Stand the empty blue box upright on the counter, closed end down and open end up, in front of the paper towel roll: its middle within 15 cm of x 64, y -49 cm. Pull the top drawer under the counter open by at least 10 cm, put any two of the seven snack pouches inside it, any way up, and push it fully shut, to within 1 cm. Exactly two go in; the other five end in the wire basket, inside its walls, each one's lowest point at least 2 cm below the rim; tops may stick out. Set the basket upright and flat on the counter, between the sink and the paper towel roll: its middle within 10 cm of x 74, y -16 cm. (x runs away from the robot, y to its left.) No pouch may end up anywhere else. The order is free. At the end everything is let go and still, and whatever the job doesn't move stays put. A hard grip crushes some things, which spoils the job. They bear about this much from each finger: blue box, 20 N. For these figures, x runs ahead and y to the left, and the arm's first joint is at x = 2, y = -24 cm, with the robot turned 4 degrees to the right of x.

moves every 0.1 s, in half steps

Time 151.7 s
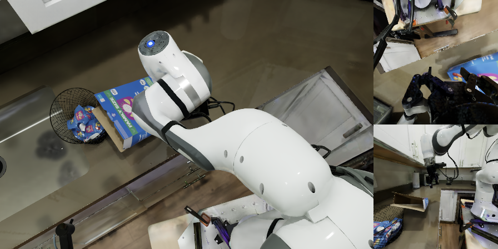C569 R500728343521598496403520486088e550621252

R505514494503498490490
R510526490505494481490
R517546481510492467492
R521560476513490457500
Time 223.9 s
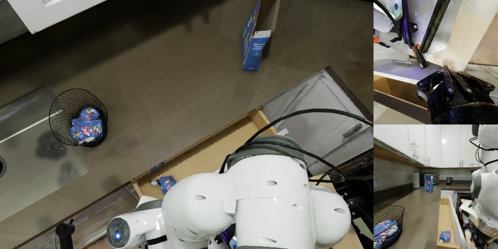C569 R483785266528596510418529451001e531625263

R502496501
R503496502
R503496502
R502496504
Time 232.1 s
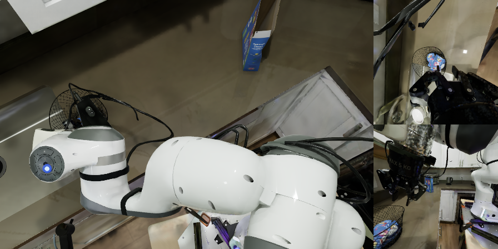C569 R429727326496588547560540431045e537623263

R494536488492484484500
R494530488494486485500
R494526488494488488500
R494516485496492492500
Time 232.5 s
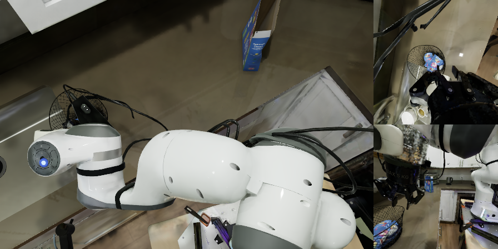C569 R428732328499589545568533435045e534625266

R497512485498494493500
R497512485498494493500
R498514486498492493500
R497516488498492493500
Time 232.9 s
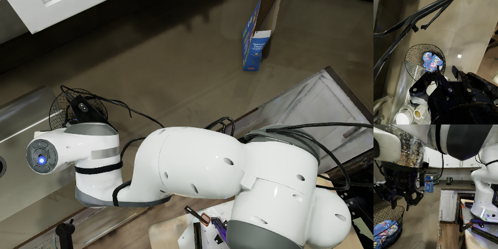C569 R428734328501590544572530437045e532625268

R497512488499494494500
R497508485
R496502482
R497500480
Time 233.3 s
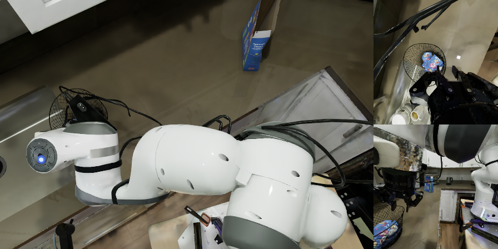C569 R428736329502590544574528439045e531626269

R499498479
R499498479
R500498480
R501496483
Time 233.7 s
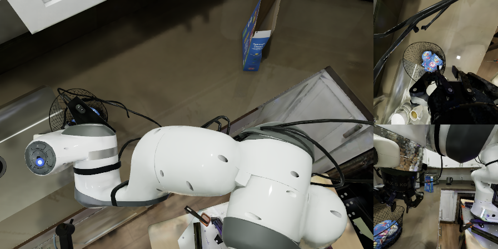C569 R427736328502590544574528439045e530626269

R503496490
R505496494
R507496498
R506496499
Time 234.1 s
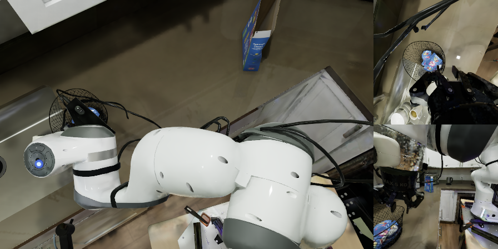C569 R427735327502590544574528439045e530626269

R505498496
R505500496
R504502495
R504502498
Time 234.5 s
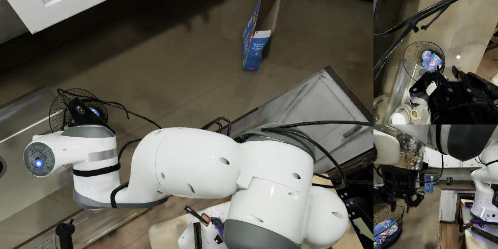C569 R428735327502590544574528439045e531626268

R504502498
hold
hold
hold
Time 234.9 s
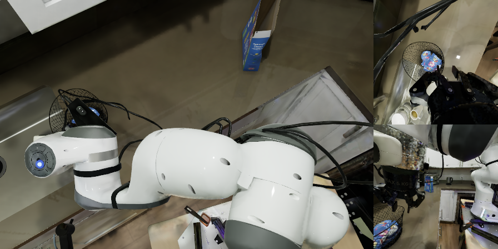C569 R428735327502590544573528438045e531626268

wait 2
R497518508499502502500
R496536512
R495536514
R489544517500502503500
R483546519
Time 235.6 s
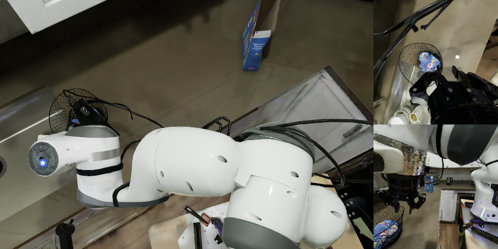C569 R430739327504590543572527436045e530626269

R480546520
R479540517502500504500
R479536517
R479530517
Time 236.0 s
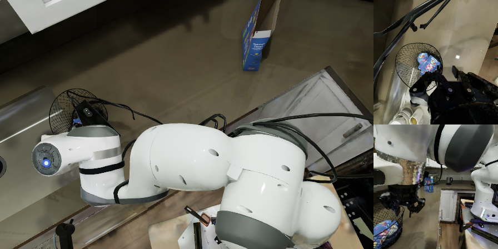C569 R430743329505590543571528435045e528627271

R479530517
R478530518
R477530517502498504500
R478528516
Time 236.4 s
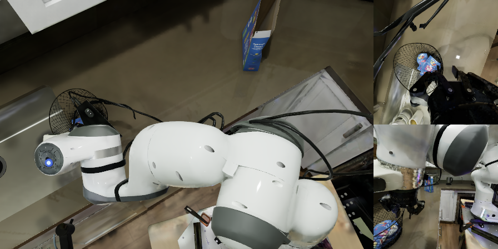C569 R430746330505590544570528435045e527628272

R477522513
R476516512
R476512512502496504500
R476510512502496504500
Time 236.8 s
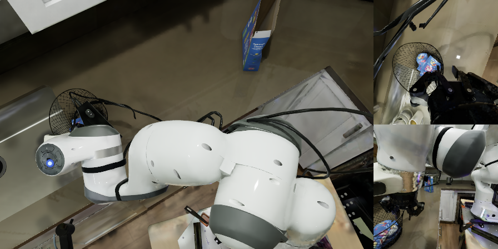C569 R430747330504590544570529435045e526628273

R480510510
R484508508
R491506505
R495502504
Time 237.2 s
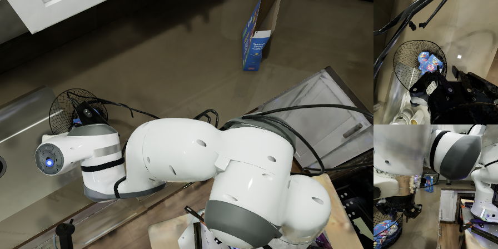C569 R427748331503590544571529436045e525629275

hold
R502496501
R504496501
R506496499
R506498499
R504498498
R504498498
R504498498
R504498498
R502498497
R502498497
R502498497
R502498497
R504498498
R504498498
R504498498
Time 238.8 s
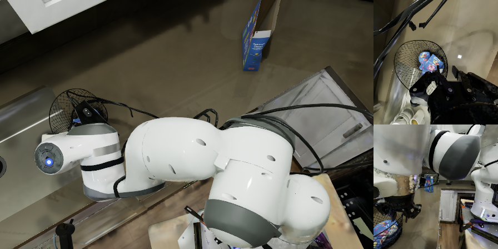C569 R427748331503590544571530436045e524629275

hold
hold
hold
hold
hold
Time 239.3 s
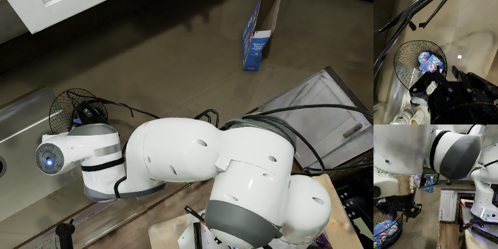C569 R427748331503590544571530436045e525629275

R500500500500500500460
R500500500500500500460
R500500500500500500460
R500500500500500500469
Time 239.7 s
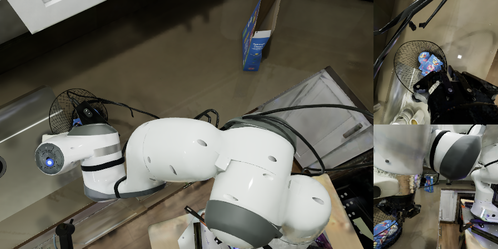C569 R427748331503590544571530436016e525629275

R500500500500500500479
R500500500500500500489
hold
hold
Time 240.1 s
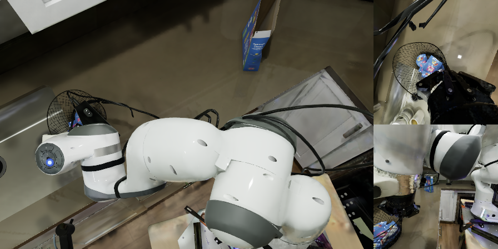C569 R428748331503590544571530436004e525629275

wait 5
R502478501
R505454504
R526450525500504500496
R547448547500506500496
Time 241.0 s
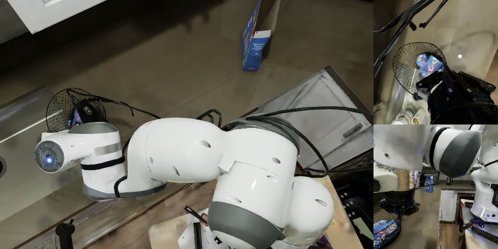C569 R428745333502590544570530435004e526628274

R555458550501506498496
R564470557500506497496
R567480560498506499496
R560486557498506499496
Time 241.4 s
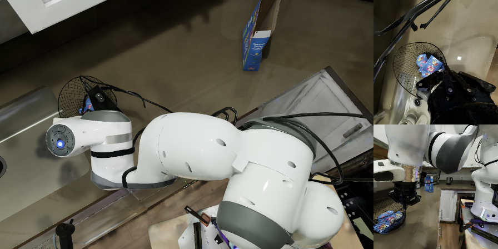C569 R437742341506589545567530432004e531627273

R562488561499506502496
R561488562499506502496
R556488558
R558486562498504503496
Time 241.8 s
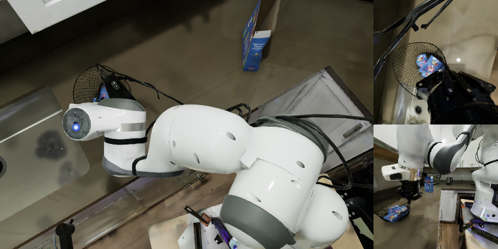C569 R447743350508589544564529429004e533626273

R558486565499506504496
R555484560499504504496
R556486561499504504496
R559486564500504503496
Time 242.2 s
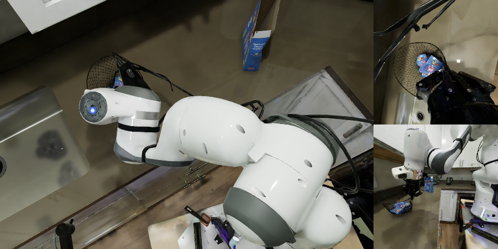C569 R456743360510589544561529427004e536625274

R555486560500504503496
R555486563500506503496
R557486567
R552486563500504503496
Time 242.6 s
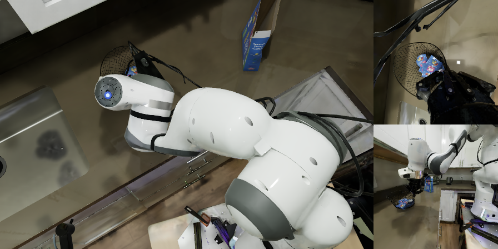C569 R466743368512589543558529424004e538625275

R555486566500504503496
R557488570500504503496
R551488565500504503496
R553490569499504504496
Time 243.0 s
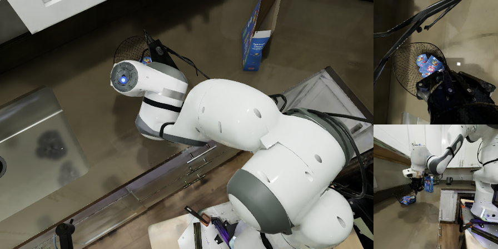C569 R475742377513589543555529422004e539625277

R550492569499504504496
R547492567499504504496
R528494552
R517504546
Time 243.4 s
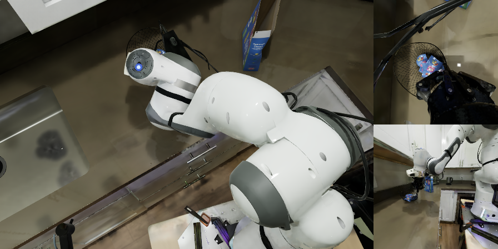C569 R484741384514589543552530420004e541625278

R508514542499500502496
R507518541
R505518542
R503512542500500503496
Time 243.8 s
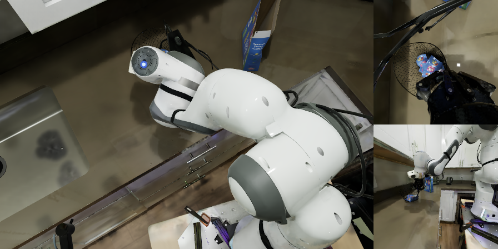C569 R487744386515590541551529419004e541626280

R498510539
R493510535
R491512531
R491514531
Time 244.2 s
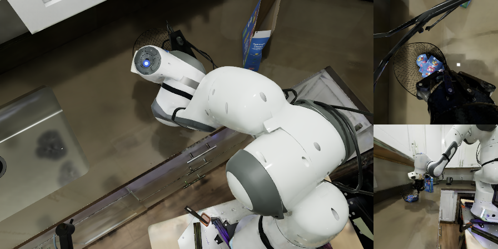C569 R488747387515590540551528418004e540627282

R491514531
R491508531
R494506528
R492506527
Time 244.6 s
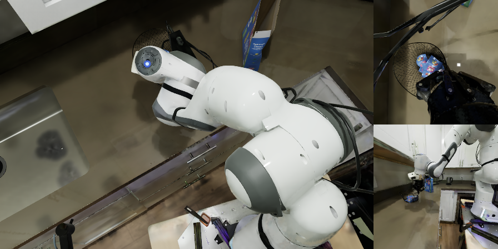C569 R488748388514590541551529419004e540627283

R493506525
R493506525
R493506525
R493506522
R493506515
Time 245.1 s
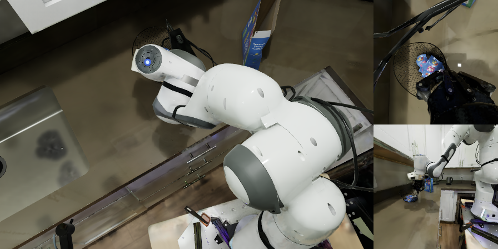C569 R487748390514590542551529419004e539627284

R494506511
R496506505
R497506500
R497506498
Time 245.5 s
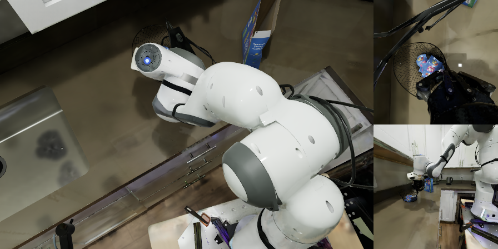C569 R487748391514590542551530420004e539628285

R498506496
R498506496
R498506496500500500540
R498506496500500500540
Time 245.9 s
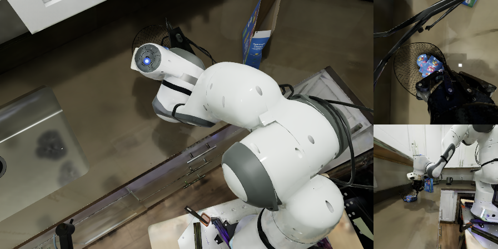C569 R487748391514590542551530419011e539628285

R500504497500500500539
R501498498500500500529
R502490501500500500520
R502486501501500498510
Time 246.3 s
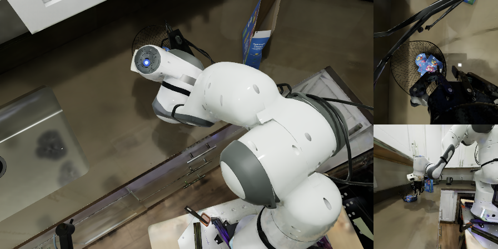C569 R486750391514590542551530419045e538628286

R502488501
R503490500
R505492496
R505494496
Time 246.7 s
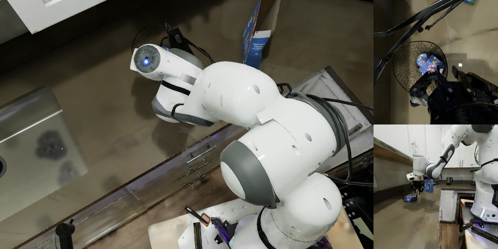C569 R486749392513590542551530419045e538628286

R506494495
R506496495
R506498495
R505500494
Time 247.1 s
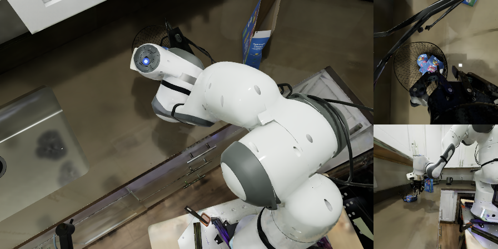C569 R486748392514590542551530419045e539628285

R499480484
R497460475
R499434456
R502418438
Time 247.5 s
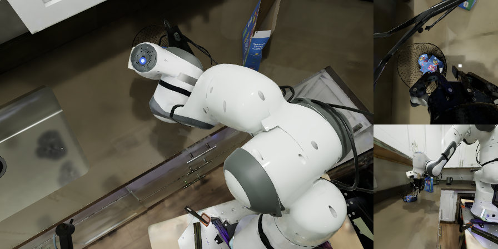C569 R486743390515589543551530419045e540627282

R514428427
R524444427
R529466434
R526480444
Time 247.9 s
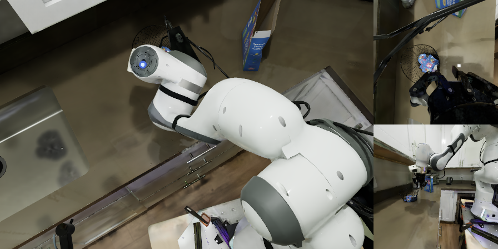C569 R489733381515589544551531420045e545623271

R521488453
R511494466
R506496472
R506496476
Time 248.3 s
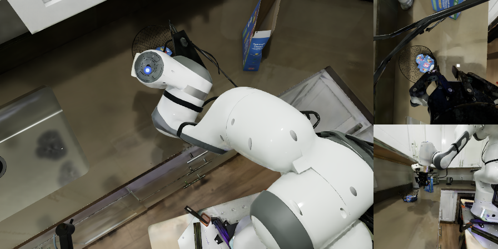C569 R491732377515589543551531419045e548622266

R506496476
R506496476
R505494474
R504494475
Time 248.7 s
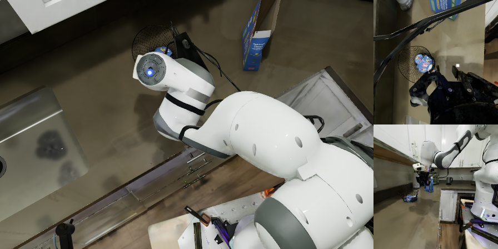C569 R493731375515589543551530419045e549622264

R502496481
R498498486
R497500490
R496502492
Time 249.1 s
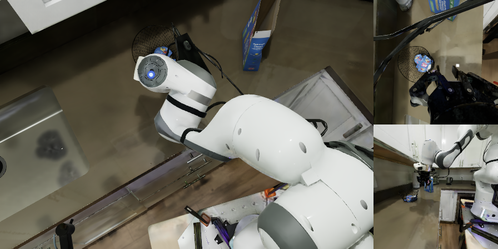C569 R493730374515589543551530419045e550621262

R496502492
R496502495
hold
hold
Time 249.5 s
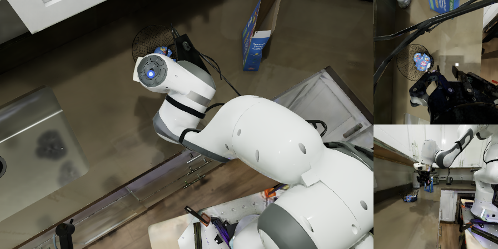C569 R492731373514590542551529419045e550621262

hold
R503500502
R503500502
hold
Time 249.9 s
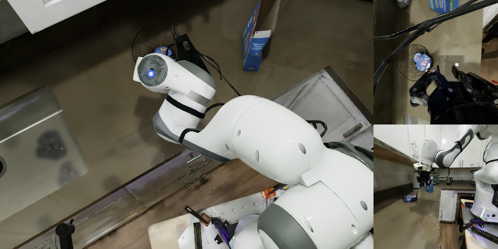C569 R493731373514590542551529419045e550621262

hold
hold
hold
hold
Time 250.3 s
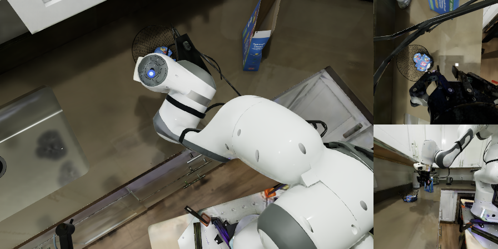C569 R493731373515590542551529419045e550621262

hold
hold
hold
hold
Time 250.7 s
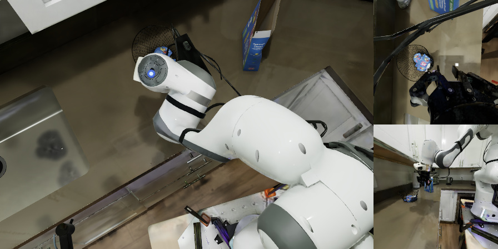C569 R493731373515590542551529419045e550621262

hold
hold
hold
hold
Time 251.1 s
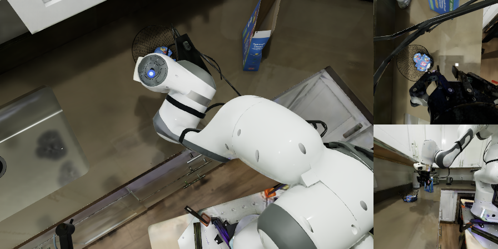C569 R493731373515590542551529419045e550621262

done
